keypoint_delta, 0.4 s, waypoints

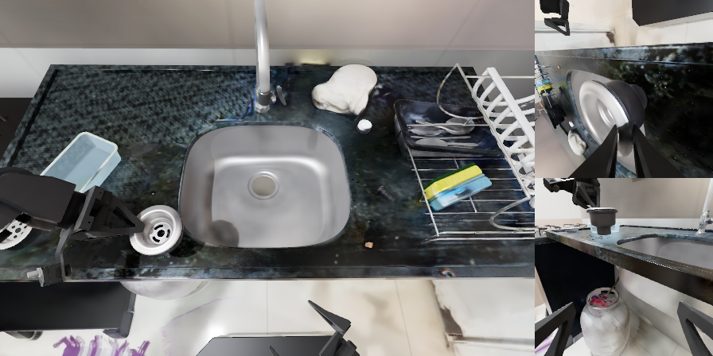R 56 561 -8, -71 -1 70, 70 0 71, 99. L -222 463 146, 68 73 -4, -73 68 7, 15. Camera 553, 1 89 46, 100 -1 0

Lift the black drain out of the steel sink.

R500500500500500500500500500 L495521497511489498489510501
